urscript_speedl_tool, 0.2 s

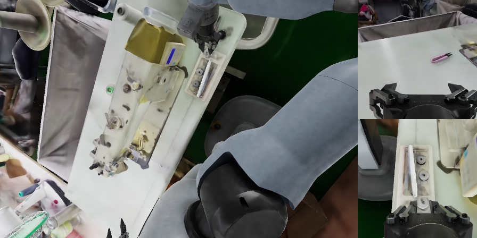R -169 704 97, -17 91 -37, -91 1 42, 25. L -560 632 -645, -56 60 57, 72 0 70, 103. Camera 743, -36 91 -19, 93 36 0

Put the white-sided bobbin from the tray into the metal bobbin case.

speedl(in_tool([-0.047, -0.012, -0.017, -0.03, -0.18, 0.13]), a=5) # right
rq_move(208) # right
speedl(in_tool([0.000, 0.000, 0.000, 0.00, 0.00, 0.00]), a=5) # left
rq_move(0) # left
